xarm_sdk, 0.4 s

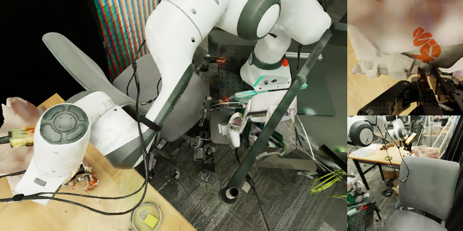R 657 568 60, 42 15 -90, -78 -44 -44, 13. Camera 336 652 686, 2 -46 -89, -100 -7 1
arm.set_servo_cartesian([657.0, 567.6, 60.0, -154.1, -4.0, -62.5])
arm.set_gripper_position(122)

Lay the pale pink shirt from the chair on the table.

arm.set_servo_cartesian([645.4, 596.5, 50.1, -154.8, -6.1, -61.4])
arm.set_gripper_position(4)
